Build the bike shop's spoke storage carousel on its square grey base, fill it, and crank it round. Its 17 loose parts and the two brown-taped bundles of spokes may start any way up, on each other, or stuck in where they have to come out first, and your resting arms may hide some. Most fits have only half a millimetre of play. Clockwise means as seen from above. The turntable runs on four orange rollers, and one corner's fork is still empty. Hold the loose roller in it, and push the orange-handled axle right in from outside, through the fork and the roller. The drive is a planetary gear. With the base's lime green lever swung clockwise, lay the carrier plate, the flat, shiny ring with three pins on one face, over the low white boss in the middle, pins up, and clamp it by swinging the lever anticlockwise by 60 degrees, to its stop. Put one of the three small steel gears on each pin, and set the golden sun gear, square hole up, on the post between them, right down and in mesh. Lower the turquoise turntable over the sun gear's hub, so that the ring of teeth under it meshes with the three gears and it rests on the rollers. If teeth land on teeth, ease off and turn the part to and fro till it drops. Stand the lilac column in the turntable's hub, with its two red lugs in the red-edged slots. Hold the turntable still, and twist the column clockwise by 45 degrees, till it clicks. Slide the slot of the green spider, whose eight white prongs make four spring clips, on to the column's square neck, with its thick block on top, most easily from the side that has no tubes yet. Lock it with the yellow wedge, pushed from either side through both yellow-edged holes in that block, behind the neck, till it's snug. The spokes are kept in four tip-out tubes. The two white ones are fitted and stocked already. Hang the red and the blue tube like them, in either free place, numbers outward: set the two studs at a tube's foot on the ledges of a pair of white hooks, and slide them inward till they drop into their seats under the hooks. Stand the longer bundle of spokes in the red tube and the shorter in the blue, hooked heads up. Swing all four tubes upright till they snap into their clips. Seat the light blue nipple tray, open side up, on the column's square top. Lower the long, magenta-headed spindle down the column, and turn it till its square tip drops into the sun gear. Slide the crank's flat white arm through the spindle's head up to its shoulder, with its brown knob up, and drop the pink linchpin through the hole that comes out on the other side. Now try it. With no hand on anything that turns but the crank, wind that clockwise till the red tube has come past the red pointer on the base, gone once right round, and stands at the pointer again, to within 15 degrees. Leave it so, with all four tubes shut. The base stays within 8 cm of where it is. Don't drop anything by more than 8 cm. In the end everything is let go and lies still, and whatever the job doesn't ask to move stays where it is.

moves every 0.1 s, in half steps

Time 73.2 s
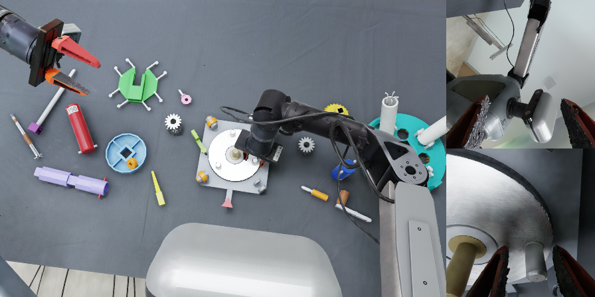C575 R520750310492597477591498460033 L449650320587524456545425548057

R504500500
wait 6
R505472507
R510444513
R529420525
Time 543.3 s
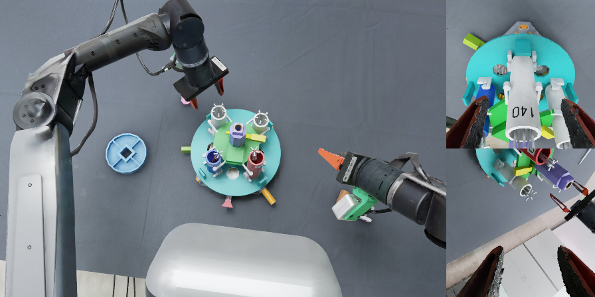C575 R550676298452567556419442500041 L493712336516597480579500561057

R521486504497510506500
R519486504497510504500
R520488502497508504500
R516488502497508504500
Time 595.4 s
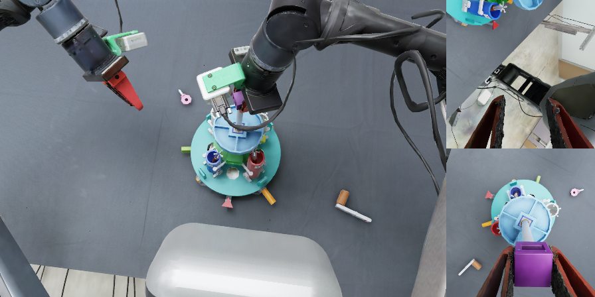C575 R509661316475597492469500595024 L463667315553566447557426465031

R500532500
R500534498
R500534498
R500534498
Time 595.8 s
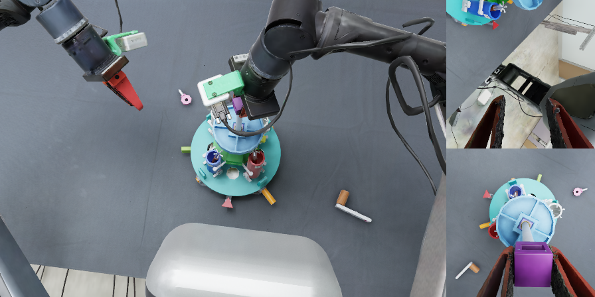C575 R509667316476597492469500595024 L463667315553566447557426465031

R500528500
R500528500
R500530500
R500534498
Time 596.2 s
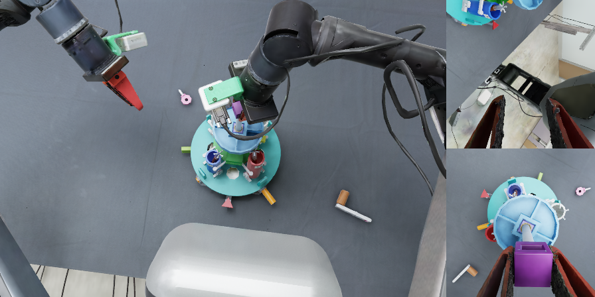C575 R509673316475597492469500595024 L463667315553566447557426465031

R500534498
R500532498
R500530498
R500528500
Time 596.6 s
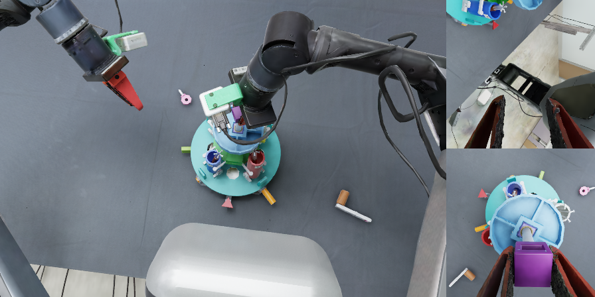C575 R509679316475597492469500595024 L463667315553566447557426465031

R500520500
R500518498
R500518498
R500518500
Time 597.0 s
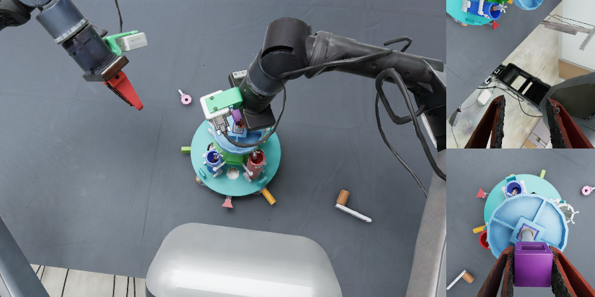C575 R509682316475597492469500595024 L463667315553566447557426465031

R500518500
R500516500
R500516498
R500514498
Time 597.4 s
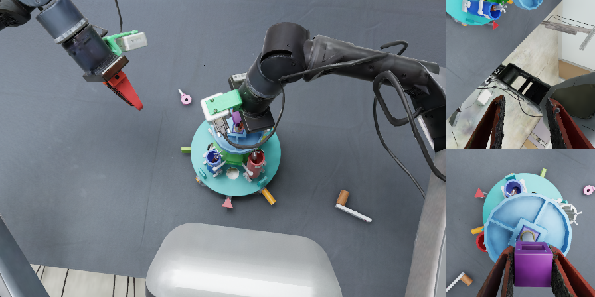C575 R509685316475597492469500595024 L463667315553566447557426465031

R500512498
R500510500
R500510500
R500510500
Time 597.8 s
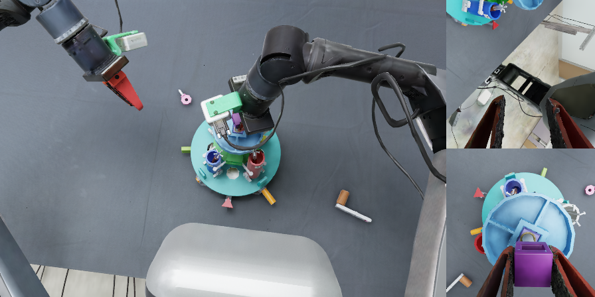C575 R509687316475597492469500595024 L463667315553566447557426465031

R500510500
R500510500
R500510500
R500510498
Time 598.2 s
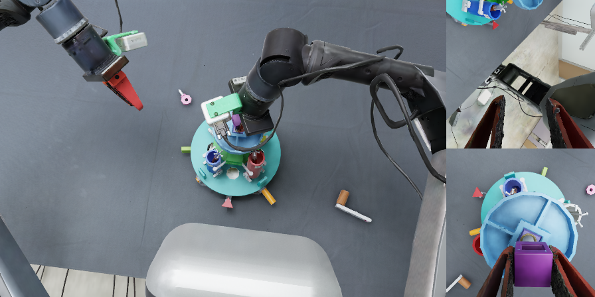C575 R509688316475597492469500595024 L463667315553566447557426465031

R500510498
R500508498
R500508500
R500508500
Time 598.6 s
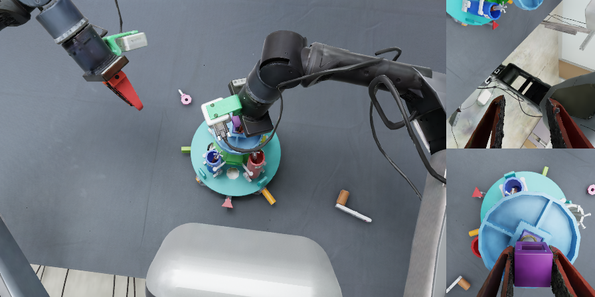C575 R509690316475597492469500595024 L463667315553566447557426465031

R500506500
hold
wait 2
R500504500
R500508500
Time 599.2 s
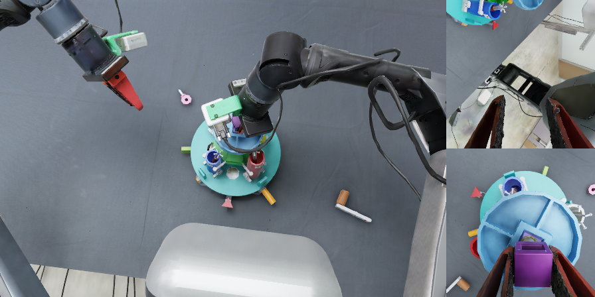C575 R509691316475597492469500595024 L463667315553566447557426465031

R500510500
R500508500
R500508500
R500508500
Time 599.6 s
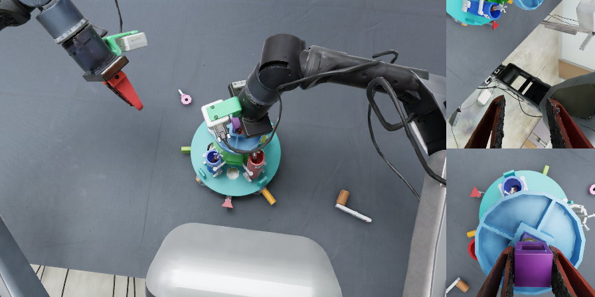C575 R509692316475597492469500595024 L463667315553566447557426465031

R500508500
R500508498
R500510498
R500512498
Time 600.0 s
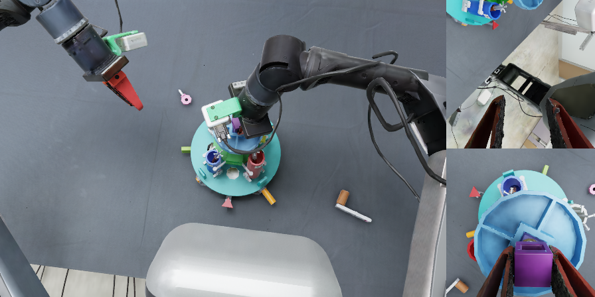C575 R509693316475597492469500595024 L463667315553566447557426465031

R500514498
R500500500
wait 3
R500504498
R500506498498500498490
R498506498498516498490
R500506498498530498490
R502506498500534500490
R502506496500536500490
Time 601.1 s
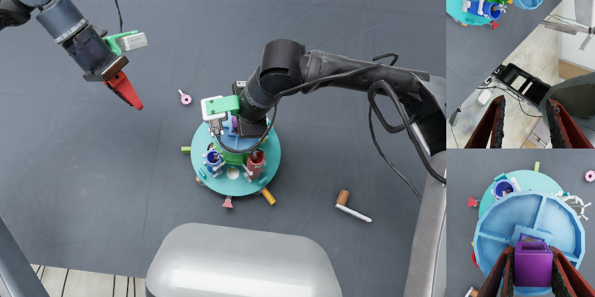C575 R509693316475597496486500599024 L463667315553566447557426465031

R502506498500536500490
R500506498500534500490
R502506498500534500490
R502506496500534500490
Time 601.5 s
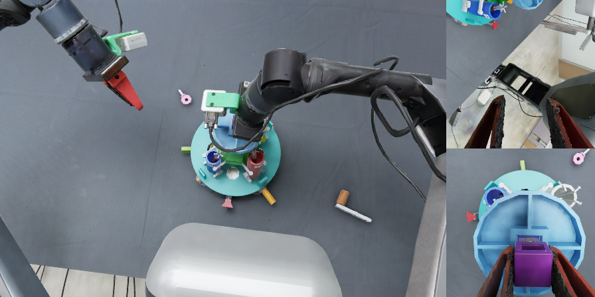C575 R509692316475597503513501599024 L463667315553566447557426465031

R502508496500536500490
R500506498500534500490
R500506498500534500490
R500506496500534500490
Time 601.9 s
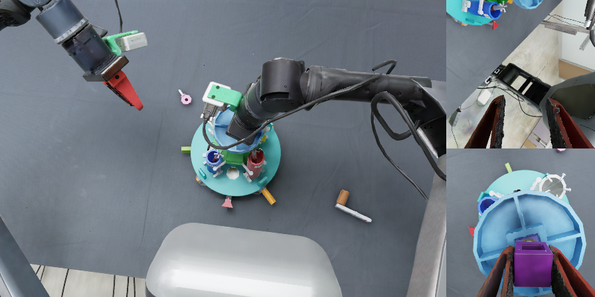C575 R509693316476597509540501592024 L463667315553566447557426465031

R500506496500518500490
R498504498
R500504498
R500504498
R500504498
R500504498
R500504498
R500504498
R500504498
R500504498
R500504498
R498504498
R498504498500514498490
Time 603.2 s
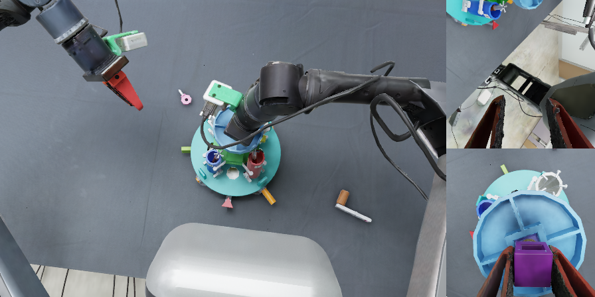C575 R509693316477597512549501587024 L463667315553566447557426465031

R500504498500530498490
R500504498500536498490
R500504498500536498490
R500502498500534498490
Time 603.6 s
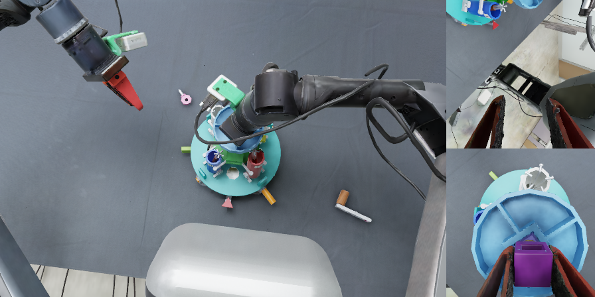C575 R509694316481597517570501572024 L463667315553566447557426465031

R500500498500534498490
R500496500502536498490
R500494500502536498490
R500494500500536498490
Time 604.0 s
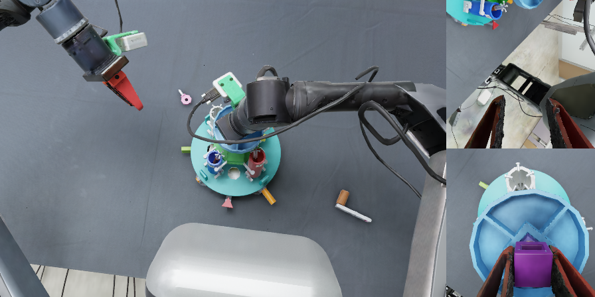C575 R509694316486597521586501552024 L463667315553566447557426465031

R500494500500536498490
R500494498502536500490
R500494498502538500490
R500494500500522498490
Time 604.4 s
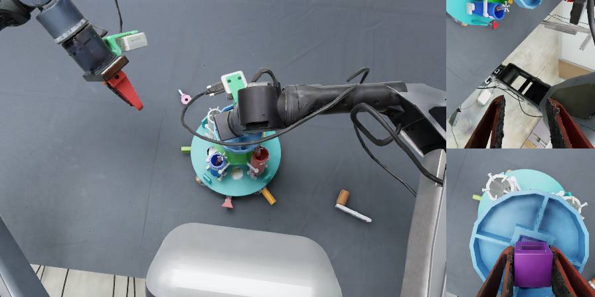C575 R509694316491597524596501529024 L463667315553566447557426465031

R498494500
R500494500
R500494500
R500494500
R500494500
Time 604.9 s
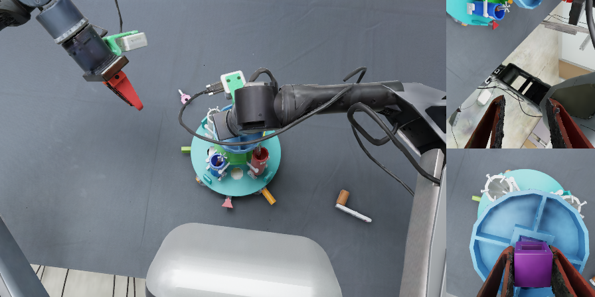C575 R509694316492597524596501528024 L463667315553566447557426465031

R502496500
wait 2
R500500500
R500504500
R500508500
R500508502502500500490
R500510502
R500512504
R501514506
R501514506
R502516502
R502520500
R500500500
R500500500
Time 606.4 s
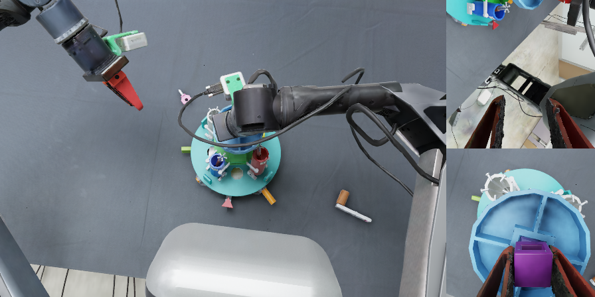C575 R509695316493597524596500528024 L463667315553566447557426465031

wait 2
R502506502
R502508504
R500508504
R501510506
R503512506
R503512506
R502514504
R500516502
R500518500498500500490
R500518500
R500514502
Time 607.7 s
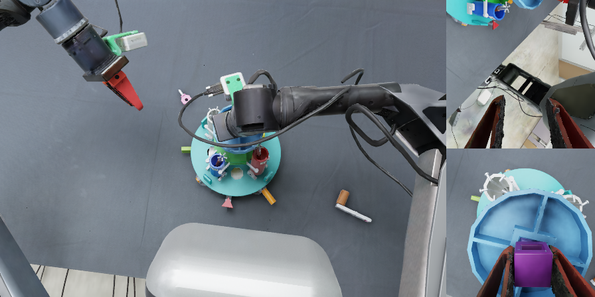C575 R509696316493597524596500528024 L463667315553566447557426465031

R502510504502500502490
R502508504
R500508504
R500508504
R500508504
R501506506
R500506504
R500506504
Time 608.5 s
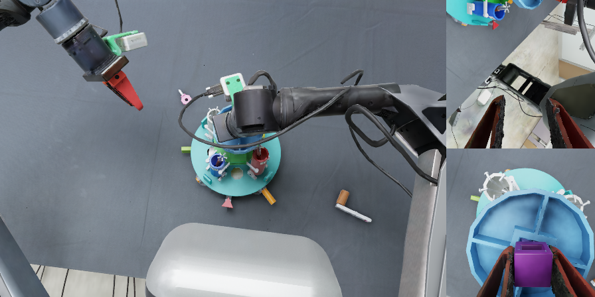C575 R509696316493597524596500528024 L463667315553566447557426465031

R500506504
R500504504
R502504504
R502504504500500500521
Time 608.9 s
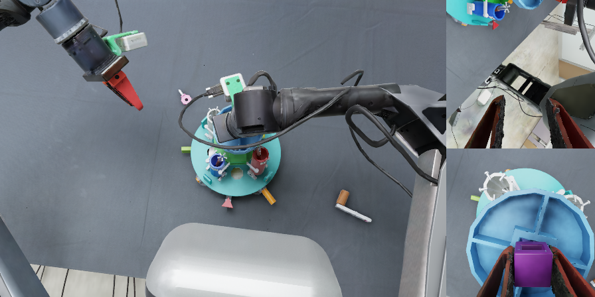C575 R509696316492597525596500528026 L463667315553566447557426465031

R500504504500500500521
R500504502498500500515
R496504498
R496504497
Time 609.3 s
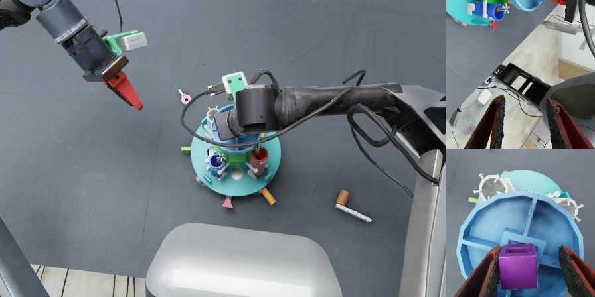C575 R510696317493597525596500528043 L463667315553566447557426465031

R496504497
R496504497
R496504497
R496504498
R498504498
R498504498
R498504496
R496504497
R496504497
R496504497
R501476490
R506448483
R527416475
R552392480506500499500
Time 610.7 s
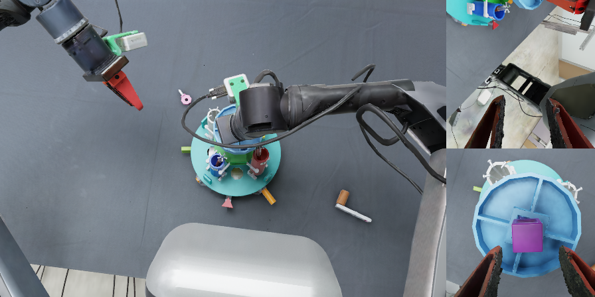C575 R511691312492597521596501529043 L463667315553566447557426465031

R568388480508502499500
R572388481506502501500
R568396480
R564402482506502501500
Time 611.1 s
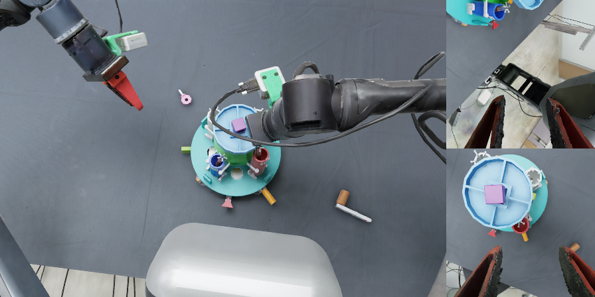C575 R523673307493597522596501529043 L463667315553566447557426465031

R539436489506502501500
R516466498
R502488498
R498492496
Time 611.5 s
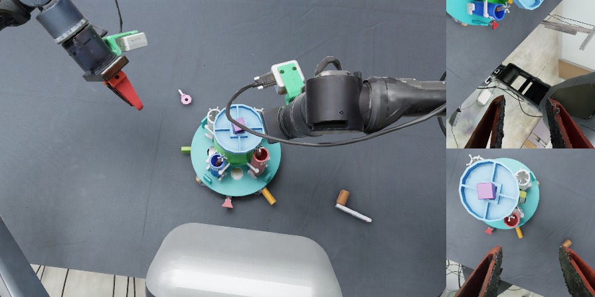C575 R528666306492597524596501527043 L463667315553566447557426465031

R498492496
R498492496
R498494498
R498496500
hold
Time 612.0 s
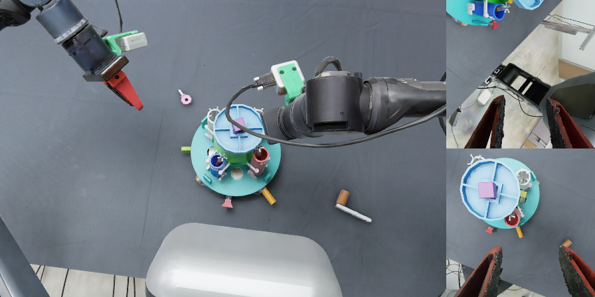C575 R528665306492597524596501527043 L463667315553566447557426465031

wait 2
R500502500
R504510503498496502500
R509522507497492506500
R518536512495488509500
R528550517495488513500
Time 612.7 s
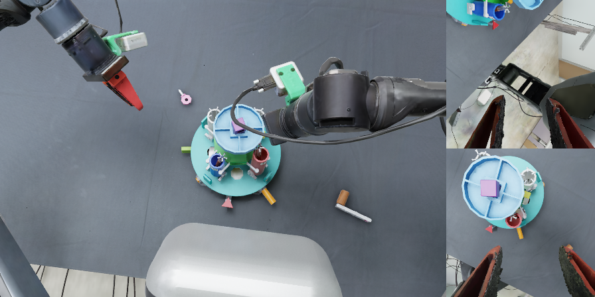C575 R529669307486597522593505536043 L463667315553566447557426465031

R534562518494486515500
R542574515494484517500
R548586514494484519500
R558594509496484519500
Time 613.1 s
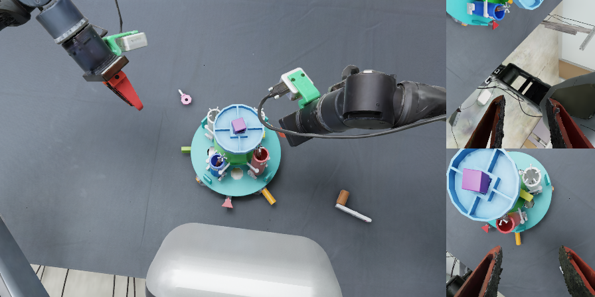C575 R534682310472594517585516550043 L463667315553566447557426465031

R565602504498484518500
R572610497500484518500
R577616491502484516500
R584620480504486514500
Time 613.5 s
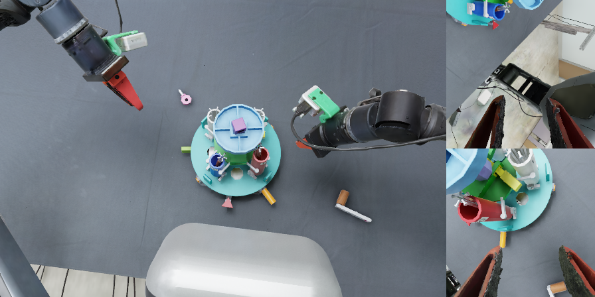C575 R545700310458590515573523565043 L463667315553566447557426465031

R589620467505488511500
R593618456507488507500
R596616448508488503500
R597612438510488501500
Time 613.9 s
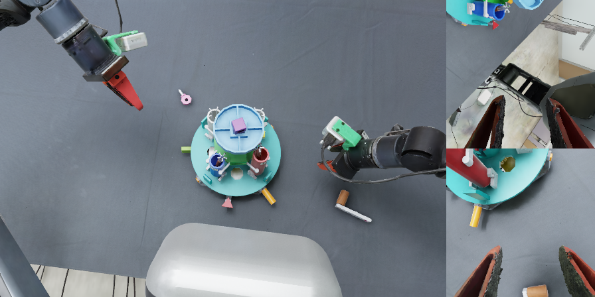C575 R560720304451586517562520576043 L463667315553566447557426465031

R596604430510488499500
R595596422509490495500
R591586420509490493500
R585574417509490493500
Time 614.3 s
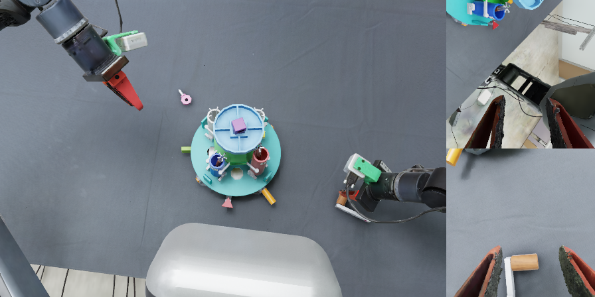C575 R573735293451585520553511584043 L463667315553566447557426465031

R577564422507490491500
R569552425507490489500
R560542434505492489500
R549532442503494492500
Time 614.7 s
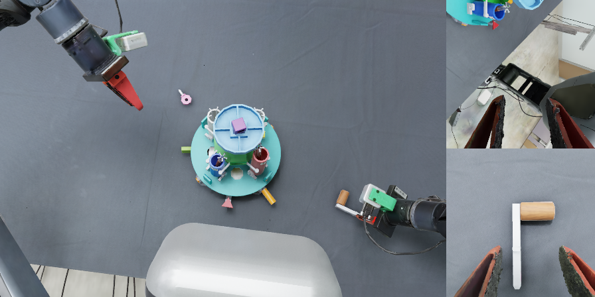C575 R586745280454586522546502589043 L463667315553566447557426465031

R539524455501494494500
R525514471
R514508484
R507504493
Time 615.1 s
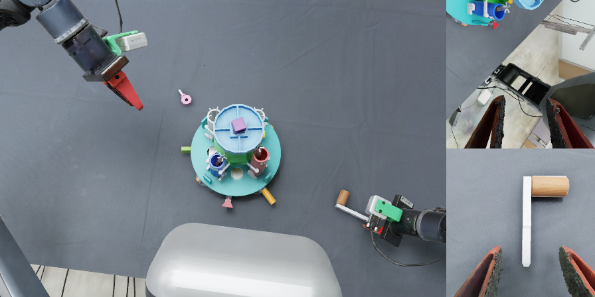C575 R589747276455586522543500590043 L463667315553566447557426465031

R505502495
R503502496
R503502496
R503502496
R504502498
hold
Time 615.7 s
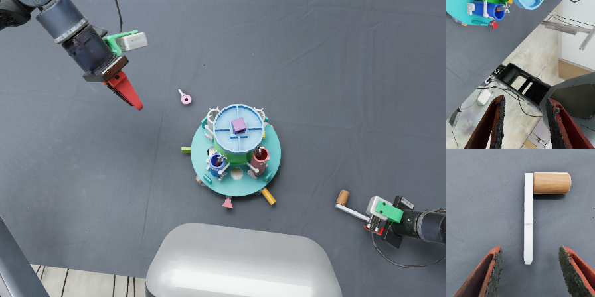C575 R590747275455587521544501590043 L463667315553566447557426465031

hold
hold
R498506500502500500486
R496512502502500498486
R492514503500498498492
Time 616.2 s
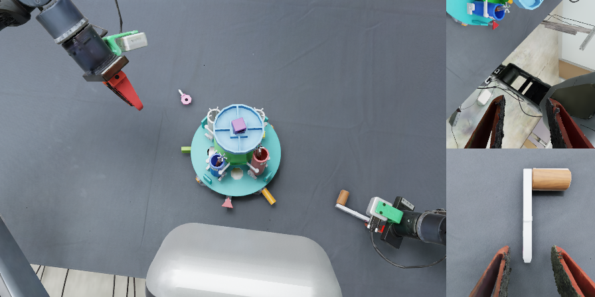C575 R590748275456587522544499590031 L463667315553566447557426465031

R490514503
R488514503
R490512503
R490512503
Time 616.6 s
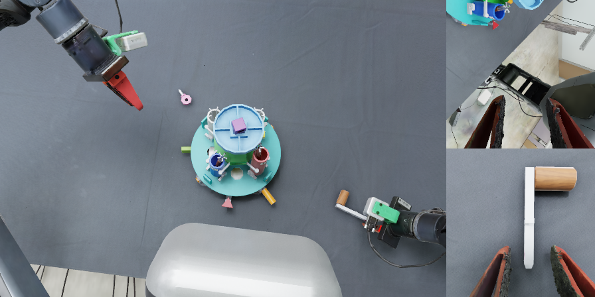C575 R590751275456587522544500590030 L463667315553566447557426465031

R492512503
R492508503
R491506505
R491506505
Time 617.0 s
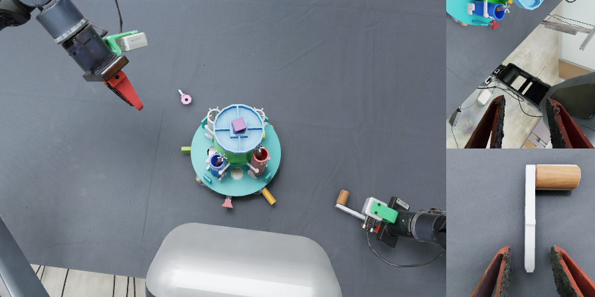C575 R589752276456587521544500590030 L463667315553566447557426465031

R491508505
R491508505
R491510505
R491510505
